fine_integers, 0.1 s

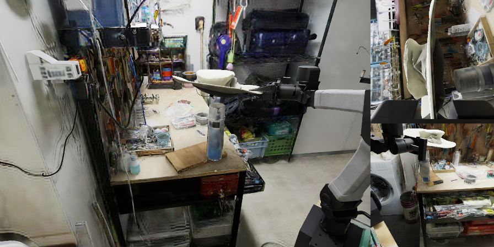R 367 -93 341, 95 32 -5, -9 12 -99, 7. Camera 13 612 591, 64 -63 -45, -71 -70 -2
36653,-9330,34143,-12962,10775,-8480,738

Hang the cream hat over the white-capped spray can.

35376,-8491,34968,-12957,10486,-8646,0
